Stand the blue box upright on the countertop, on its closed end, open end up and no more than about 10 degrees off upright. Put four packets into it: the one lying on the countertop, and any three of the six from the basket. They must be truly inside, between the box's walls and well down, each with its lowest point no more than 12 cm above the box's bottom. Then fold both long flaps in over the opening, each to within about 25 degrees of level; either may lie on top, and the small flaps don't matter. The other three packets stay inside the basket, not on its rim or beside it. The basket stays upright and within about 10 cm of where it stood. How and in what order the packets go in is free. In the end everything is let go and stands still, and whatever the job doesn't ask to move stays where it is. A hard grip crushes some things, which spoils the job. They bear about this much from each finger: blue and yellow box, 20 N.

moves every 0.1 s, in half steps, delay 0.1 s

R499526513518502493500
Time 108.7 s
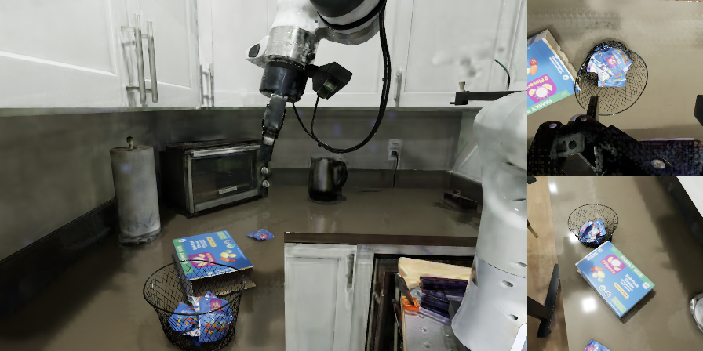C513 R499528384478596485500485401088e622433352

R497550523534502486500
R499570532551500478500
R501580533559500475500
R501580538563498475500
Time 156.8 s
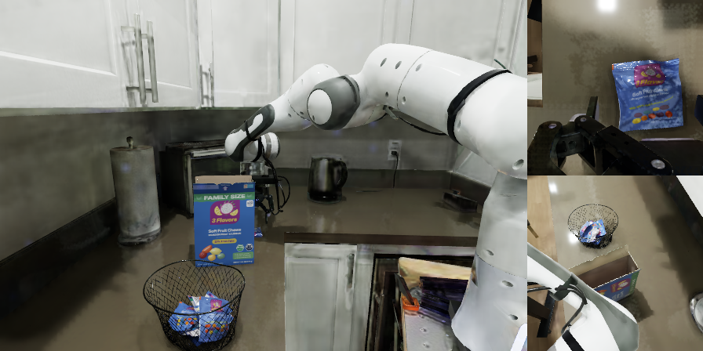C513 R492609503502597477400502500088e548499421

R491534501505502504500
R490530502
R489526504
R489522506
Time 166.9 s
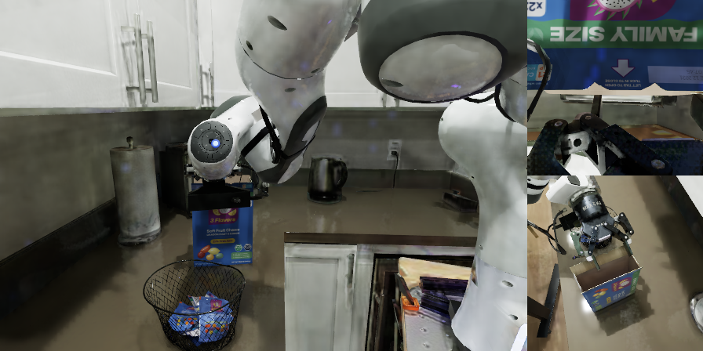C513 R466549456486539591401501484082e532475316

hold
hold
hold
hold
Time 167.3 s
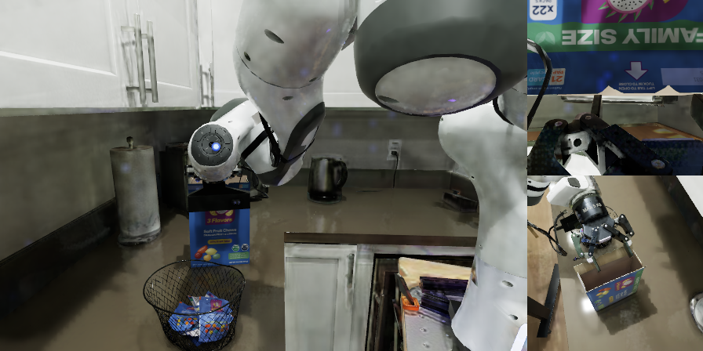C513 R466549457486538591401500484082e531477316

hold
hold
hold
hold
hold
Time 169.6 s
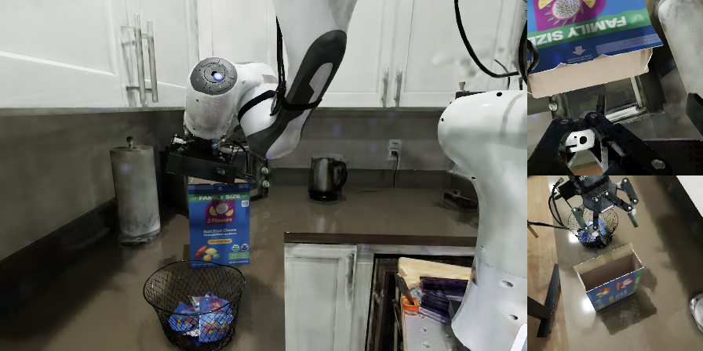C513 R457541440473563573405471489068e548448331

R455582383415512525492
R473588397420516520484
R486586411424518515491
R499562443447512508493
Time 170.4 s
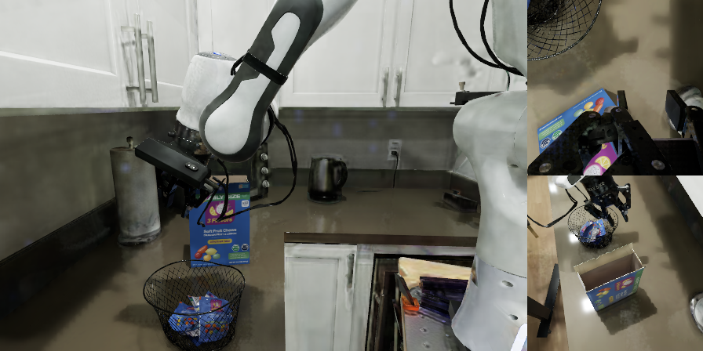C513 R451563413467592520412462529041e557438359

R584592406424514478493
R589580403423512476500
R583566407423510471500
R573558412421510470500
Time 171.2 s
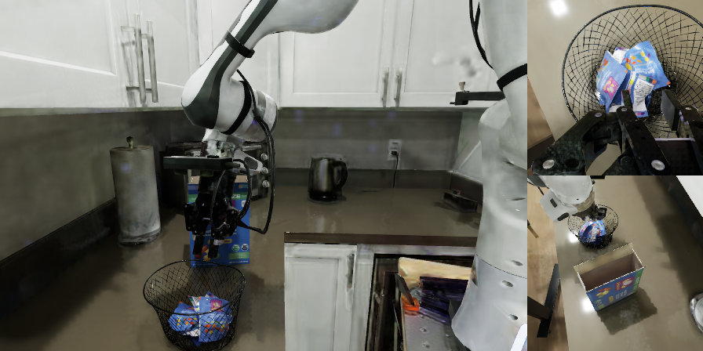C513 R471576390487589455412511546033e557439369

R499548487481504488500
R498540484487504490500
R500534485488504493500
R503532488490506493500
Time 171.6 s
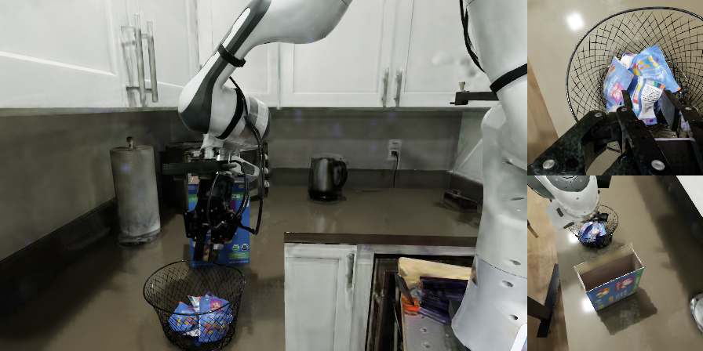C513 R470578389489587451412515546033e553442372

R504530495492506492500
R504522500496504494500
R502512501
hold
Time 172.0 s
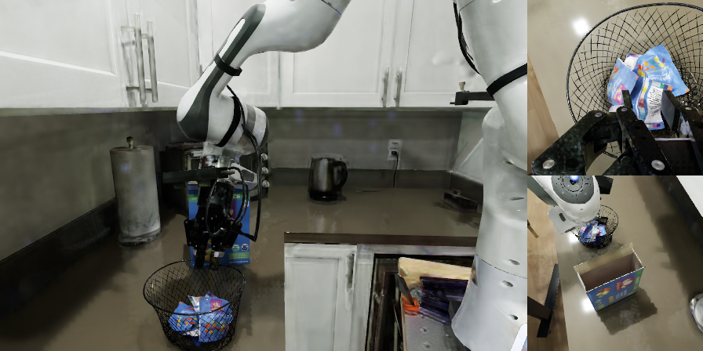C513 R471582389491585448413519546033e550444373

R499494497
R499492497
R501494498
R503494499
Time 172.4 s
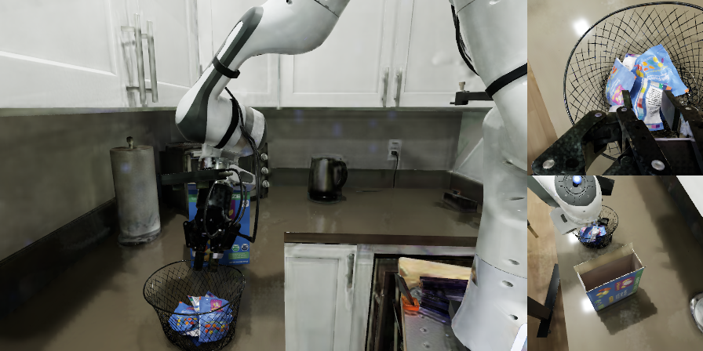C513 R470582389491585448414519547033e550445374

R505496498
R505496498
R505496498
R505496498
R505496498
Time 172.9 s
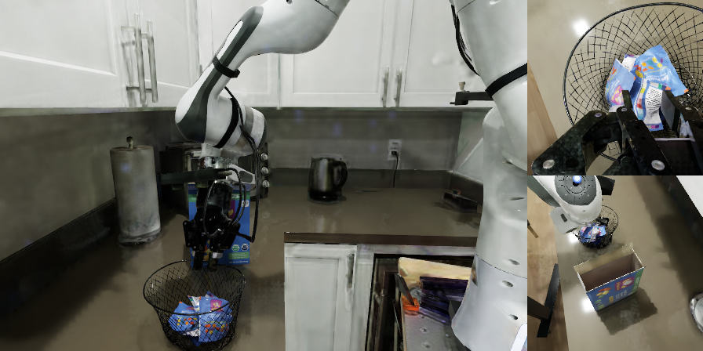C513 R470582389491585448414519547033e550445374

R507498499
R507500499
R507500499
R504502500
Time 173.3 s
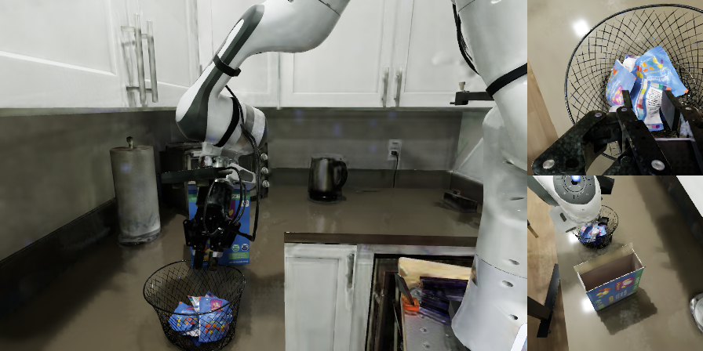C513 R470581389491585448414519547033e550444373

hold
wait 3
R500514496500500496500
R503526488499502491500
R505534483499502482500
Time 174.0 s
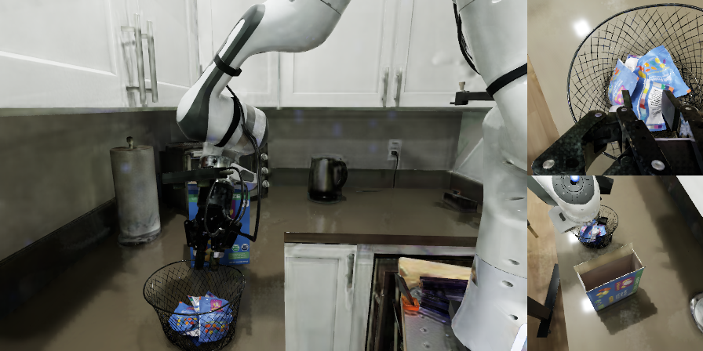C513 R471582388491585448414520548033e550444373

R505542483498502475500
R503544484497502471500
R497544488497500471500
R495546491498500469500
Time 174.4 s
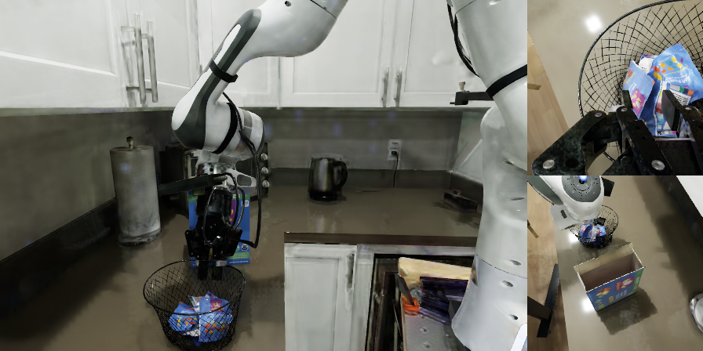C513 R474585384500585447418531549033e547446373

R494546493498500469500
R493544495499500471500
R493542497498498473500
R493540497499498478500
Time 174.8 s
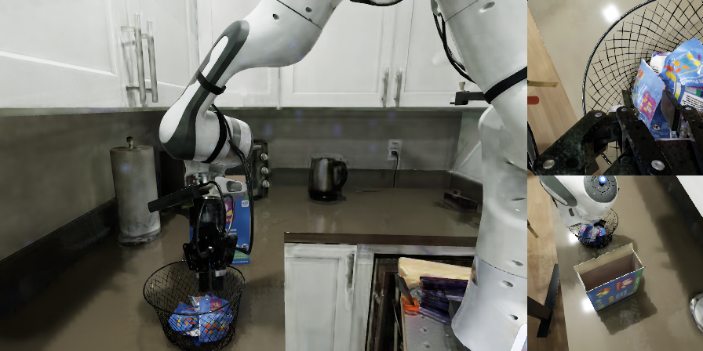C513 R475590381512584447423542548033e542450373

R493538497500498480500
R494538498499498487500
R498540495500498489500
R498538495499498493500
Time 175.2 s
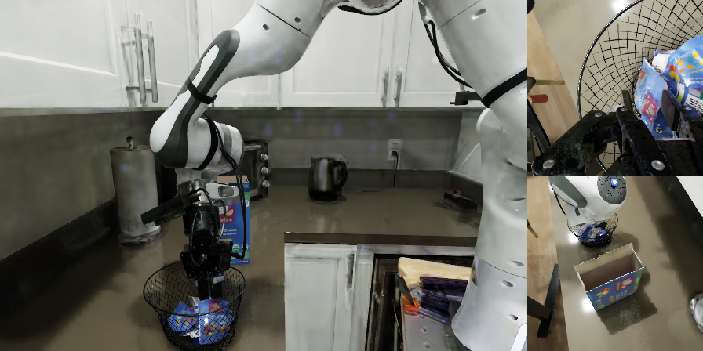C513 R474592380517583447426546549033e539453373

R500534496499498493500
R498530499
R493524501
R489518504
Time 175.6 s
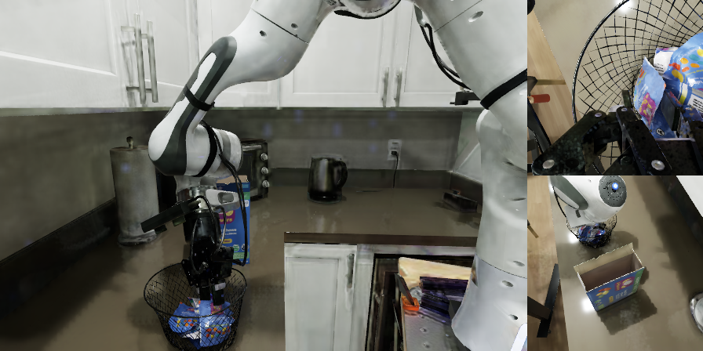C513 R476595378519582446426548548033e538455373

R489516506
R489516506
R489516506
R491514505
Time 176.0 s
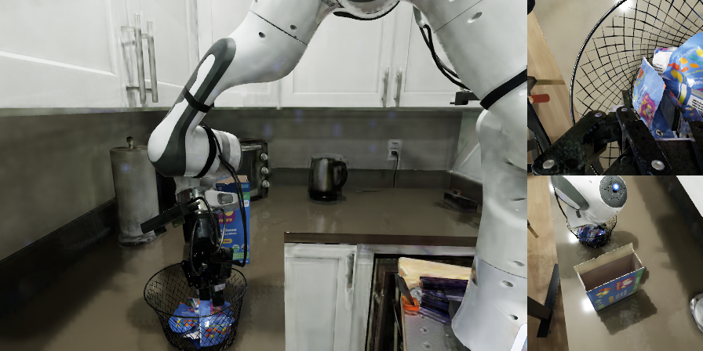C513 R475595379519582446426548548033e537455373

R494510504
R497506501
hold
hold
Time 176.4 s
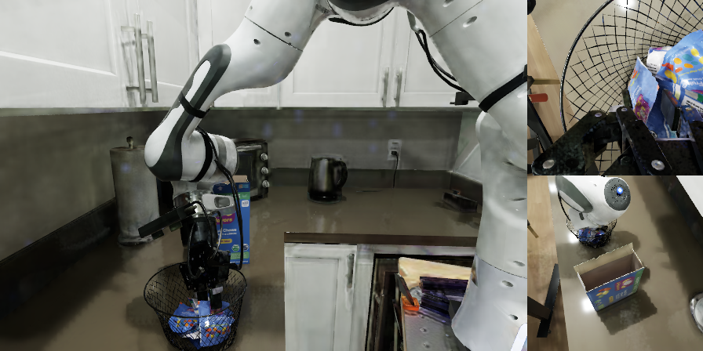C513 R474597379520582446427549547033e535457373

R500498500502500501467
R500498500501500503467
R502498501501500503469
R502498501501500503479
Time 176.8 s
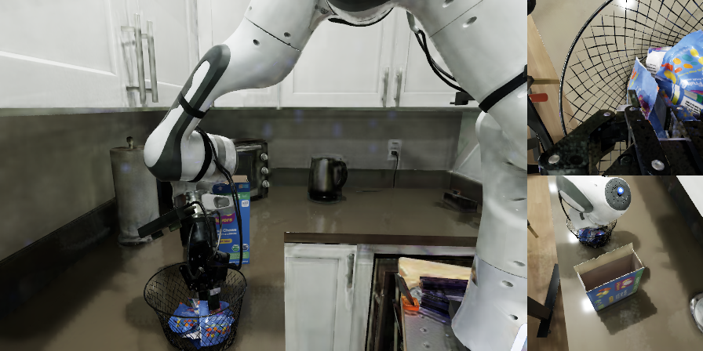C513 R474597379520582446427549547012e535457373

R502498501501500503488
hold
hold
hold
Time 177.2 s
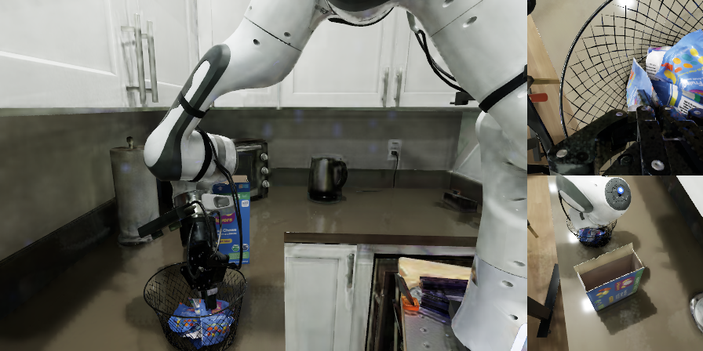C513 R474597379520582446427549548004e535457373

hold
hold
hold
hold
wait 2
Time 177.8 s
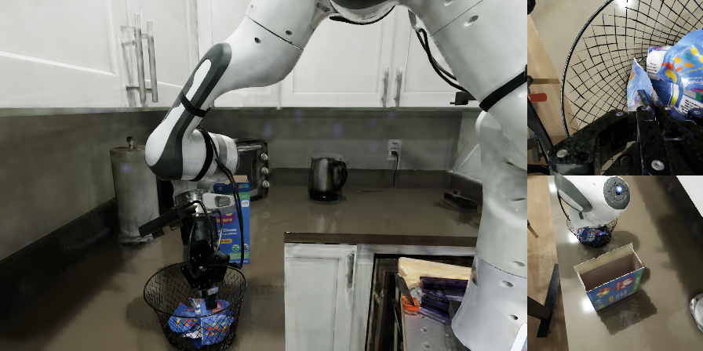C513 R474597379519583447427548548004e536457373

hold
hold
hold
hold
R497488503
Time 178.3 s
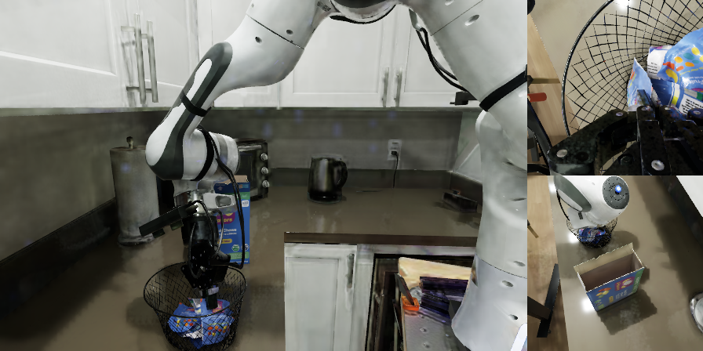C513 R474596379519583447426548548004e536456373

R495474507
R493454512500500504497
R493438517500500511497
R492414525500500524497
R494394528499502539497
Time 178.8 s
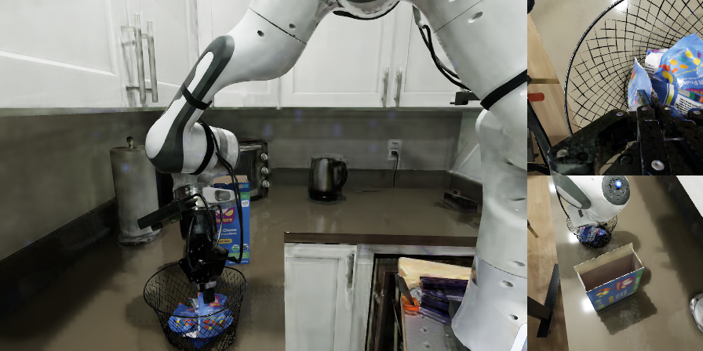C513 R472591381515584448424543548004e540453372

R494382530499502548497
R498374530499502554497
R502370536500506541497
R502370540500510526497
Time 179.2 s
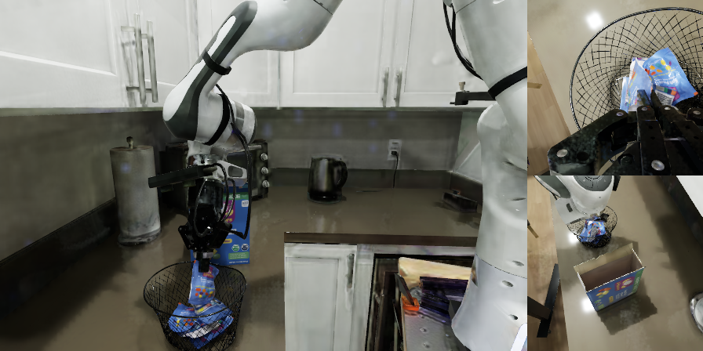C513 R470576387495586449416523548004e551444371

R503388573502526516497
R502406601502538510497
R508420623501550507497
R508428634501554509497
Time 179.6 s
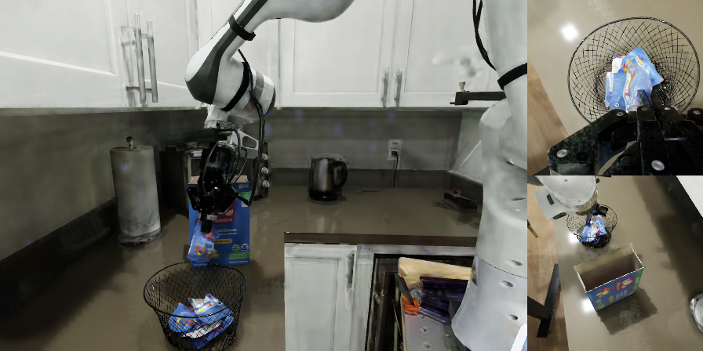C513 R470562401481586454421514560004e561437370

R506416627498556510497
R502404616493556510497
R497384603490554509497
R490370594486554507497
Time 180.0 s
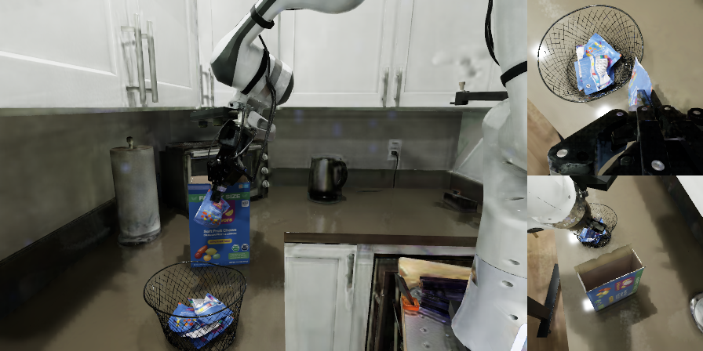C513 R472551420464585461438510578004e568435371

R488366595486554503497
R489368597483556499497
R497396612483556493497
R506426629486558487497
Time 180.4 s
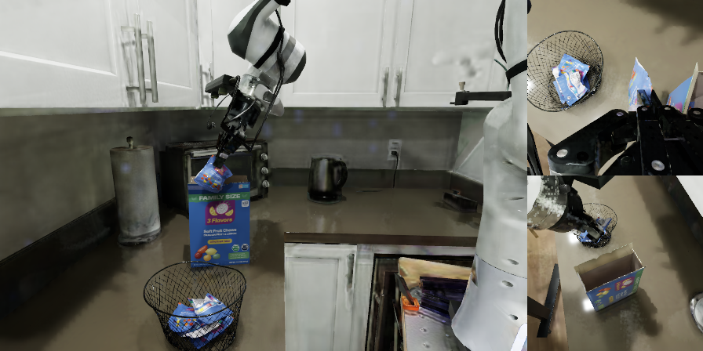C513 R471533436452583470462511592004e573433371

R514470624490550483497
R516506614495542481497
R506518577496526483497
R497518549497516488497
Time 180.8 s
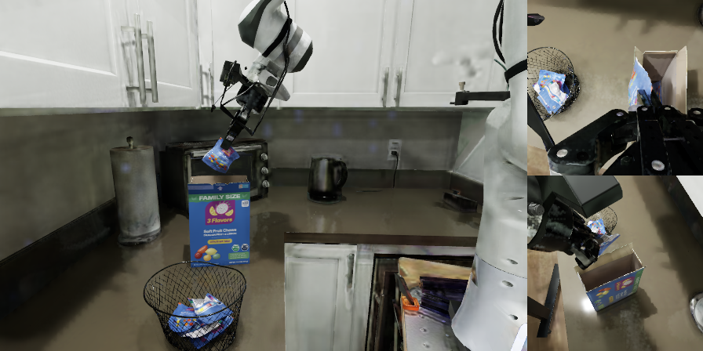C513 R475530451450584479483514598004e573433373

R490510528498508490497
R489500521497506492497
R489496519499504493497
R490494518498504495497
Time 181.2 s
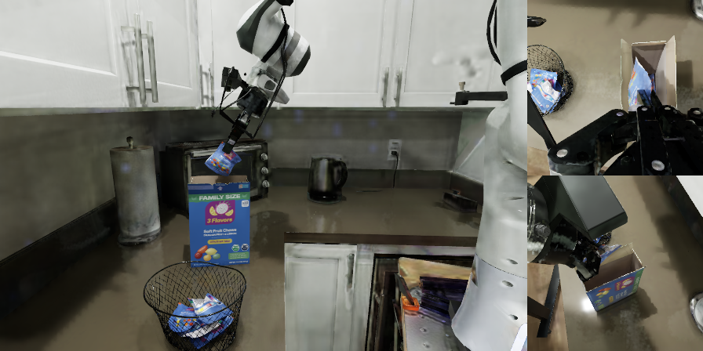C513 R474532453451585480486515598004e571434374

R493496512498504495497
R497500507
hold
hold
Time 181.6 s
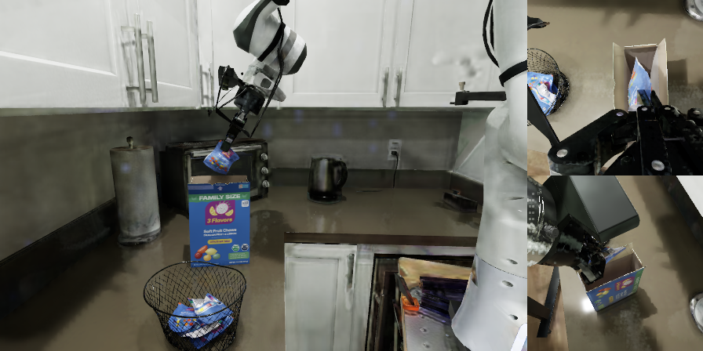C513 R473531455452586481488515598004e569435375

R503498497
R503498497
R502498496
R502498496
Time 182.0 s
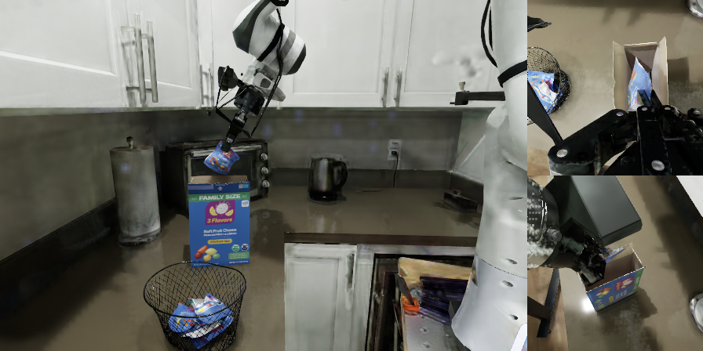C513 R473531455453586480488516598004e569435376

R502498496
R502498496
R502498496
R502498496
R509498493512498503497
R517498492524498504497
R517516490530498506497
R514532482528498506497
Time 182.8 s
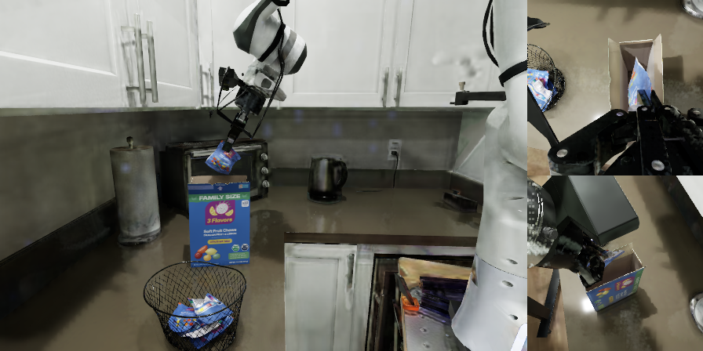C513 R474532457453587486488509599004e570435375

R511552479519496506497
R509564484514496504497
R505568489509498504497
R500570496507498505497
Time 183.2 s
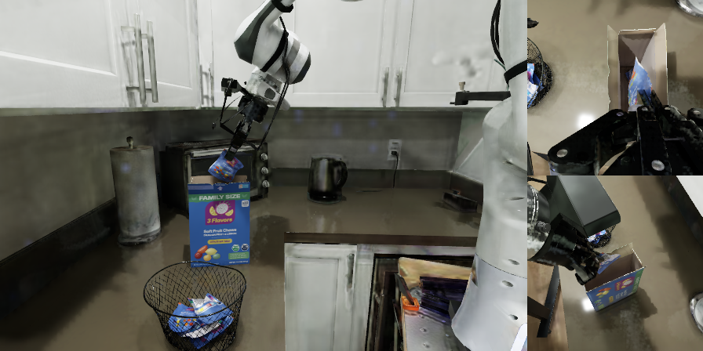C513 R476539454453588491487504599004e571434373

R496572500507500505497
R494576504507500505497
R492578503507500503497
R494578504507500503497
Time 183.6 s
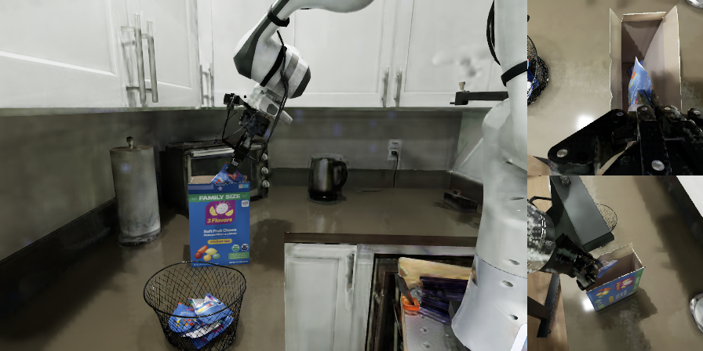C513 R477548453452587491487504599004e568435374

R494558504507500503497
R495538507507500503497
R495518507507500503514
R495508507507500503514
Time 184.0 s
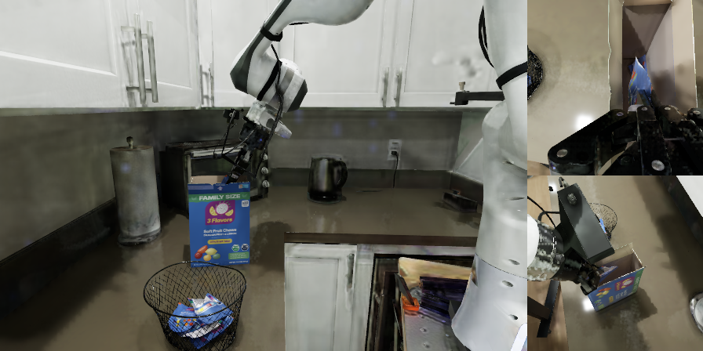C513 R477555453452587491487503599004e564437375

R493504506507500505513
R494504504505498504500
R497506503
R500508500
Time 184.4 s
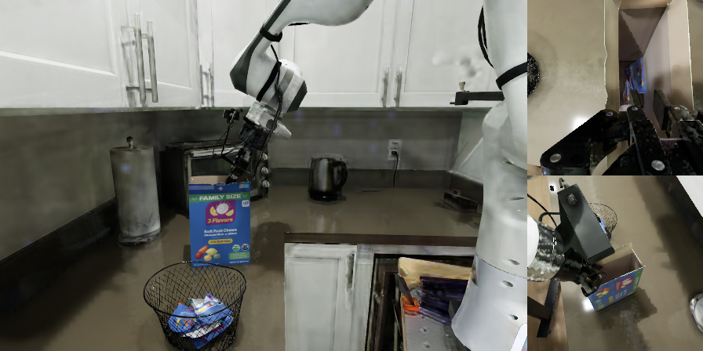C513 R476555454451587492487502599018e564437375

R500508500
R501506498
hold
hold
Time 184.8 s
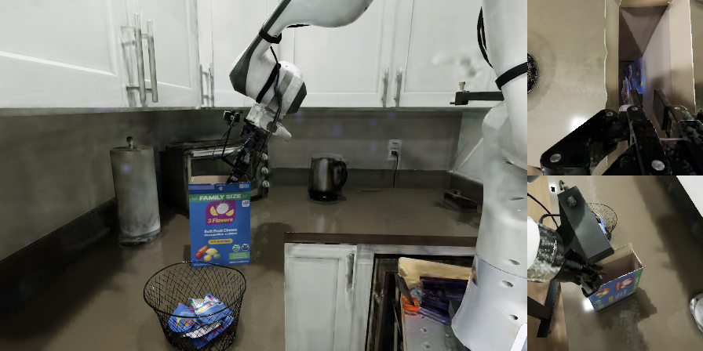C513 R476556454451587493487501599018e564437375

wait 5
R504468502
R510440502
R509420489505486498500
R510406472509472495500
R505428439515444491500
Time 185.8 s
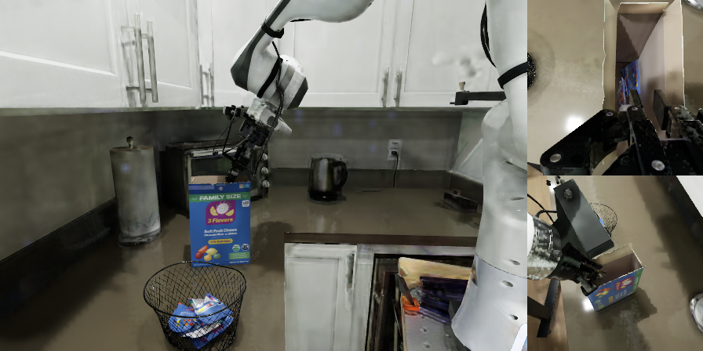C513 R476549454451587493480496598018e567436374

R500454415521422487500
R501484402525404487500
R503504401530396487500
R508516405530392487500
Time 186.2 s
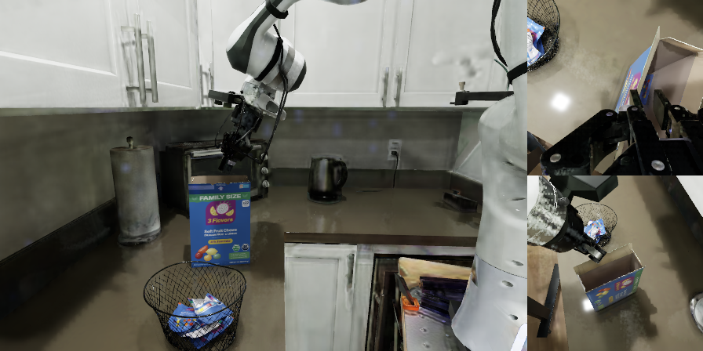C513 R473544442460591486442486580018e571434371

R512518407530390487500
R516518413529388488512
R519518417529388488512
R523522421529388488521
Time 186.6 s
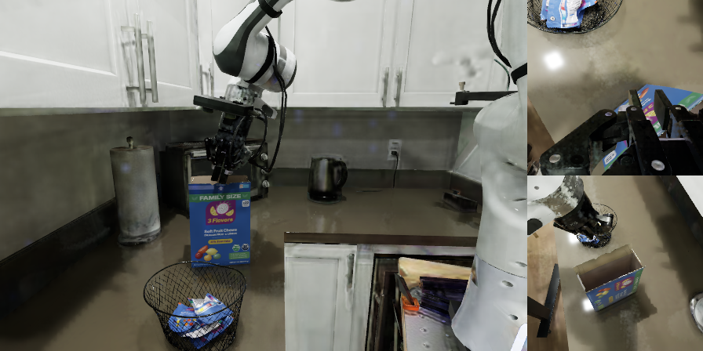C513 R472548429474595483408480534029e570433368

R527526422528388490512
R531534424526386490521
R533538429526386490513
R533544434526386490521
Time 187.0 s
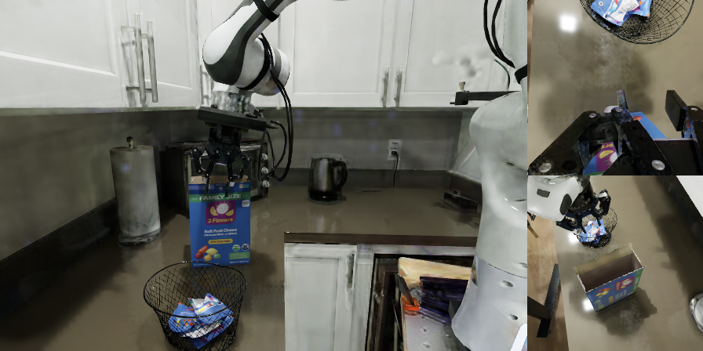C513 R473554417487598485404484476049e569433366

R531548437525388491513
R528552440524388491520
R527552442524386491515
R521552446522386490519
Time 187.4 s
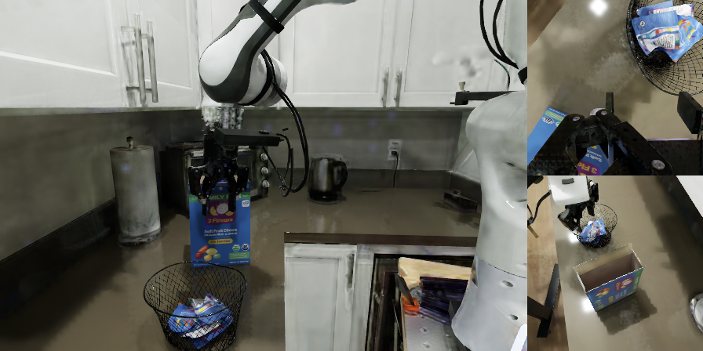C513 R476562406498600492433493426068e568433363

R514552447520386489512
R507550449516386487506
R502548451516384487500
R494546454514384487500e471512496
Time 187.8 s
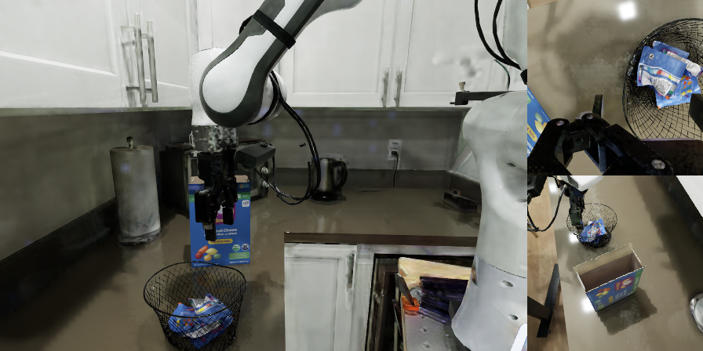C513 R477569395505600501485502401080e566434361

R489544456514384487500e468514497
R480540456513386486500
R475538463513386486500
R471544472513398486500
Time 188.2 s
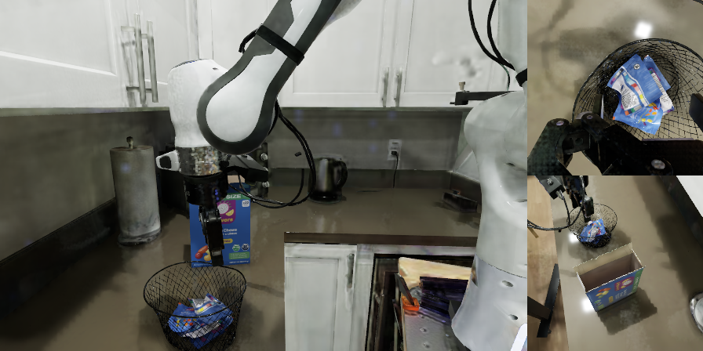C513 R476575385508599510543506410080e561436359

R467548481510408487500
R471538496508440491500
R476524509507464494500
R481510518505484498500
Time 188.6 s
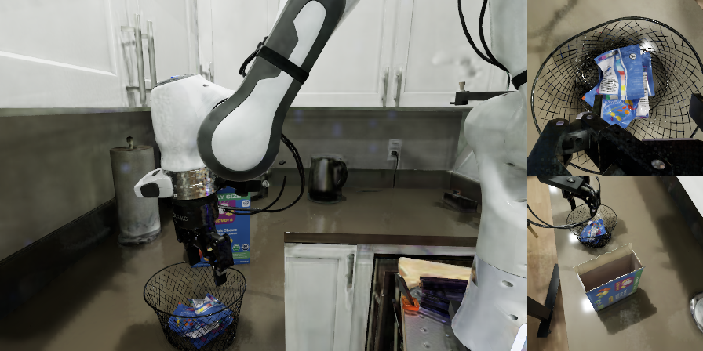C513 R473581380508598516572505431080e557438358

R485502520504492500500
R488498519504494500500
R488498519504496500500
R490498518
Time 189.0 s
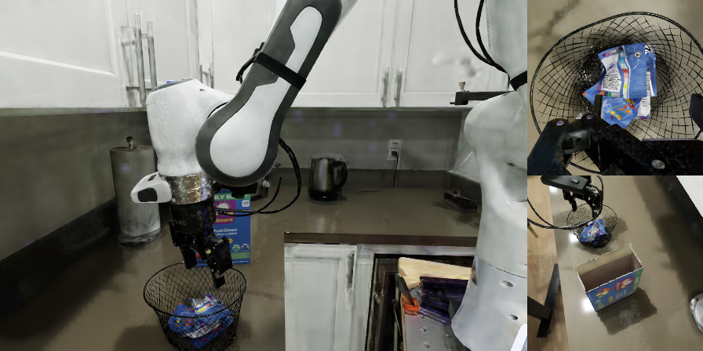C513 R472581381508598517575506434080e555439359

R494500513
R498502510
R502502505
hold
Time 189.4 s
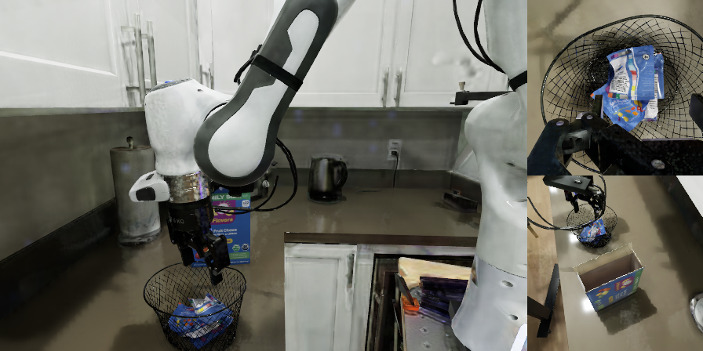C513 R471581383508598518575507434080e555439359

R503500497
R502498496
R502498496
R502498496
R503498497
R503498499
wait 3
R500518504
R499538508500502500500
R497558512
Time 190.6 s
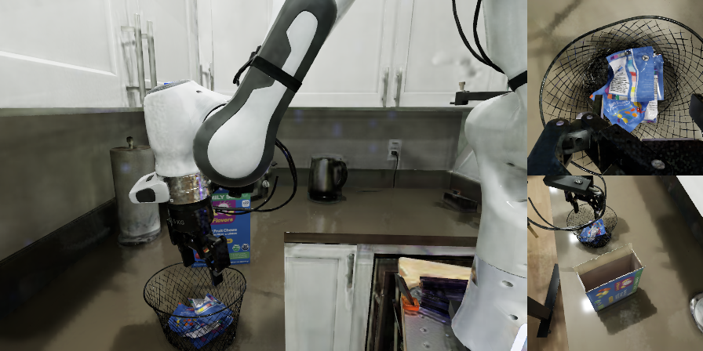C513 R472582383509598518575506434080e553440359

R496574515501504503500
R490582518
R489584519
R490568518
